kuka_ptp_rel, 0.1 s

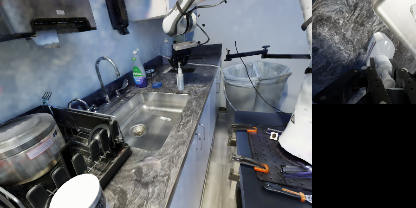R joints -26 25 -13 -101 6 126 10, 516 -402 122, 0 -1 -100, 78 62 -1, 27. Camera 294 536 402, 36 -81 -46, -93 -34 -14

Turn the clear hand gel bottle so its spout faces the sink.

PTP_REL {A1 0.03, A2 -0.24, A3 0.00, A4 0.27, A5 -0.08, A6 -0.51, A7 0.09}
GRIP(0.0)
